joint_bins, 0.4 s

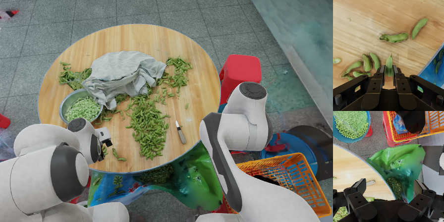R joints 0 -42 0 -154 1 111 45, 325 -226 304, 0 1 -100, -100 0 0, 85. L joints 16 -1 1 -166 0 163 32, 322 332 48, -3 -1 -100, -86 -51 3, 14. Camera 6 -21 1063, 50 3 -87, 4 -100 -1

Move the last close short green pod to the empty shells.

128 128 128 128 128 128 128 255 136 133 137 128 131 134 143 42
